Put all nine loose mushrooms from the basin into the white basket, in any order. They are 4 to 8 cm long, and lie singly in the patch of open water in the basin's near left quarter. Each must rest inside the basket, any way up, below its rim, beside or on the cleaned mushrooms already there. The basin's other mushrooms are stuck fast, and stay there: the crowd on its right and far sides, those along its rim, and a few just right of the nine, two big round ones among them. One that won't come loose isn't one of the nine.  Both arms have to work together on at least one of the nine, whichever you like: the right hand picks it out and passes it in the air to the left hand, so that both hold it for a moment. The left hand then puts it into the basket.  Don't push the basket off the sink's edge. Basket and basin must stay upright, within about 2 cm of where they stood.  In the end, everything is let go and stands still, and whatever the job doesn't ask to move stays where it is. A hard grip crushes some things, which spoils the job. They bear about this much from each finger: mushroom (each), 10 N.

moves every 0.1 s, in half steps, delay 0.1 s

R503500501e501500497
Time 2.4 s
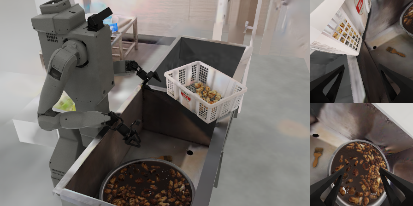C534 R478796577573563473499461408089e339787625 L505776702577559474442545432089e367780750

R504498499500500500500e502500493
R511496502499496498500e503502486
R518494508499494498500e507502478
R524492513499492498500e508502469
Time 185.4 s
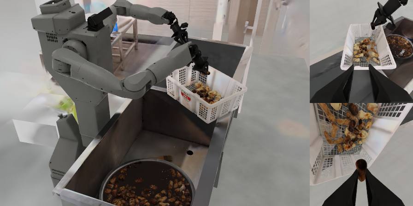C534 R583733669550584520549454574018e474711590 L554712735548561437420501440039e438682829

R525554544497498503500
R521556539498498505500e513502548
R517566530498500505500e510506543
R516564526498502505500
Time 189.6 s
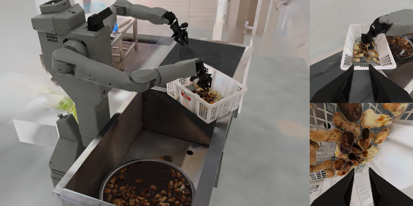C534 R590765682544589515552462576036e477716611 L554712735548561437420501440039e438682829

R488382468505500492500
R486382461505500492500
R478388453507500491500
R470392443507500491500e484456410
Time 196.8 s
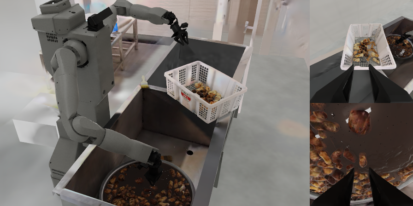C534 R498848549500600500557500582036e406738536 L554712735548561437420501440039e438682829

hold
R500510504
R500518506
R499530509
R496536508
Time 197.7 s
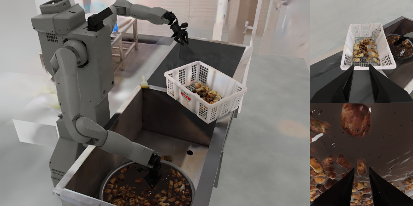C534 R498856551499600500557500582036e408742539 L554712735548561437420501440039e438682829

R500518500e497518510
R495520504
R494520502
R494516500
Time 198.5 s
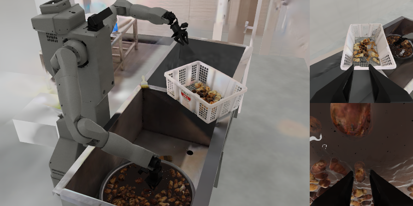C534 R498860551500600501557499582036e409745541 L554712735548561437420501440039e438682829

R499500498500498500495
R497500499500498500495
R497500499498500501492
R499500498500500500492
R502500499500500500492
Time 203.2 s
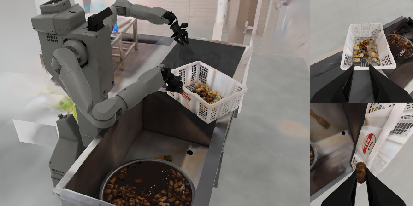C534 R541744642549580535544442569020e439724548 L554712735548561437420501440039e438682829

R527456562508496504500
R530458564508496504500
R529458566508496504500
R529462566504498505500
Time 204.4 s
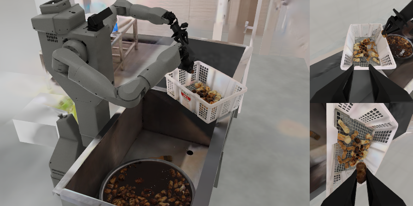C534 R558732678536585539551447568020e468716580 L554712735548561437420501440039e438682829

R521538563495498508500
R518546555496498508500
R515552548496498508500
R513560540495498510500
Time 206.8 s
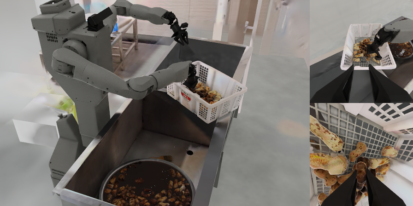C534 R565779696519594530559465573020e474725608 L554712735548561437420501440039e438682829

R500496506
R500496506
R500496506
R500496506
R501496504
hold
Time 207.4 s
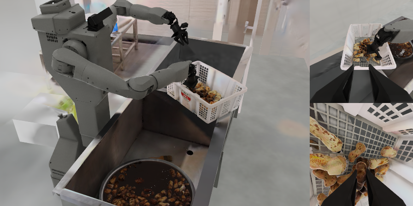C534 R565778697519593530558465573020e474725608 L554712735548561437420501440039e438682829

hold
hold
hold
R500500500499500503516
R500500500499500503516
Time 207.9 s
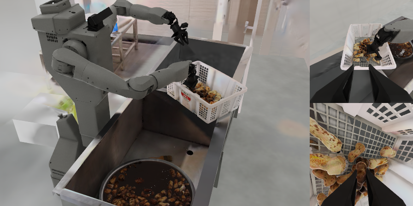C534 R566778697519593530558465573025e474725608 L554712735548561437420501440039e438682829

R500500500500500500510
hold
R499502496
hold
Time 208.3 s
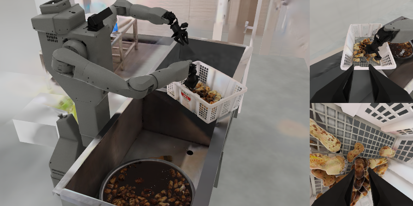C534 R566778697519593530558464573034e474724609 L554712735548561437420501440039e438682829

R500490500
R500478500
R499456498
R500438496
R497416486
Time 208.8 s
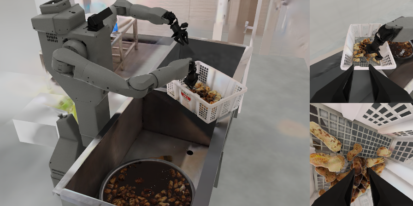C534 R565771698519593531558464573034e475722607 L554712735548561437420501440039e438682829

R494404477
R489396466
R485396459
R478400451
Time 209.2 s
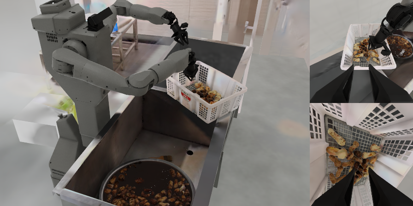C534 R562751693519593531558464573034e475714600 L554712735548561437420501440039e438682829

R475404443e493448434
R476420445e490454438
R480430446
R488464468
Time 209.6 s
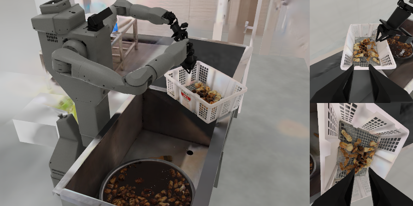C534 R557733684520593531558464573034e475707590 L554712735548561437420501440039e438682829

R495494487
R499508496
R498508501
hold
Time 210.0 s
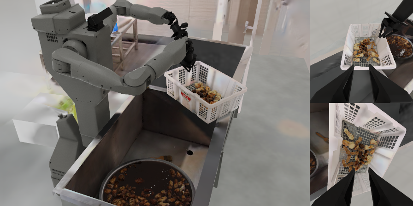C534 R556732682520593530558464573034e474705587 L554712735548561437420501440039e438682829

hold
hold
hold
hold
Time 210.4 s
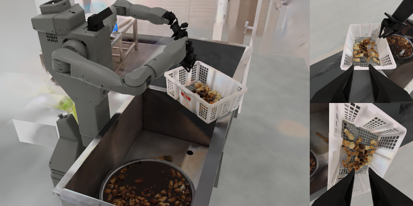C534 R556732682520593530558464573034e474705587 L554712735548561437420501440039e438682829

hold
hold
hold
hold
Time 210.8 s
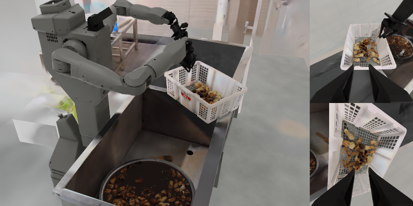C534 R556732682520593530558464573034e474705587 L554712735548561437420501440039e438682829

hold
hold
hold
hold
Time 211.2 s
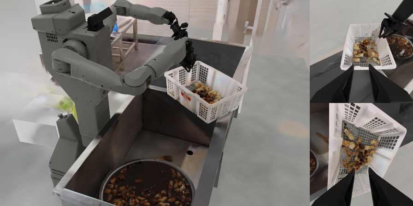C534 R556732682520593530558464573034e474705587 L554712735548561437420501440039e438682829

done
